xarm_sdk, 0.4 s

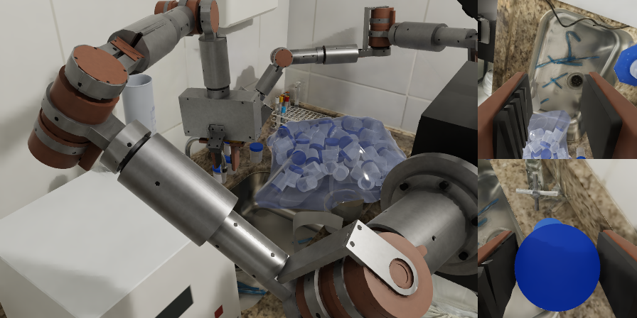R 632 -180 144, 28 56 -78, 89 -45 0, 45. L 374 176 338, -7 -4 -100, 95 29 -8, 29. Camera -84 767 815, 50 -69 -53, -81 -59 0
right.set_servo_cartesian([632.3, -180.3, 144.3, 180.0, -38.6, 63.1])
right.set_gripper_position(536)
left.set_servo_cartesian([374.5, 175.6, 337.6, -175.4, 0.8, 107.2])
left.set_gripper_position(348)

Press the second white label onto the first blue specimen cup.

right.set_servo_cartesian([649.1, -201.6, 124.7, 179.8, -38.1, 60.2])
right.set_gripper_position(454)
left.set_servo_cartesian([373.1, 176.1, 333.3, -175.2, 0.3, 107.3])
left.set_gripper_position(357)
